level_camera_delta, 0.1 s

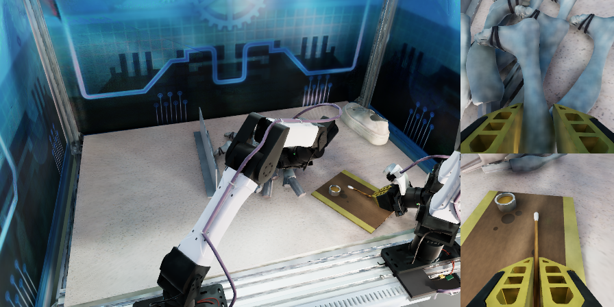R 437 733 763, -66 50 56, 64 -2 77, 3. L 172 702 890, -32 72 61, 94 15 31, 29. Camera 751, 0 60 80, 100 -1 0

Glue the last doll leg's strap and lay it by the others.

R500500500500500500527 L501498501500500499512
